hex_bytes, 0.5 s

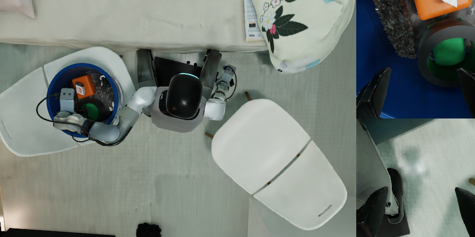R 242 1639 -61, 21 90 38, 90 -3 -43, 78. L -439 1194 -189, -6 100 6, 100 6 -2, 78. Camera 1908, -1 98 -18, 100 1 0

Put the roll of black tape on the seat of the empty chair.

8008008008008008000007AC83983C7BD7C57DD000
